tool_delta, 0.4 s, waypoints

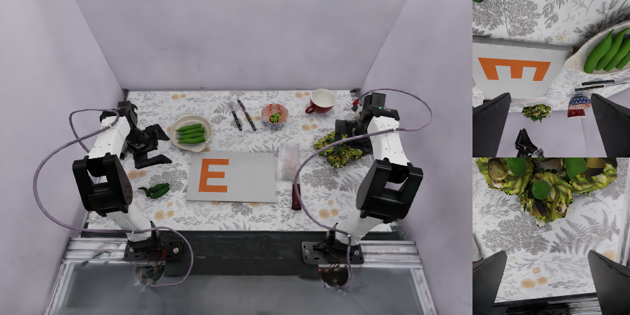R 398 797 521, 6 94 34, 99 -1 -16, 92. L -272 801 532, 27 96 13, -22 -7 97, 93. Camera 934, -1 85 53, 100 2 0

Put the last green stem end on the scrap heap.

R449519471500497499501 L499499499501501500501
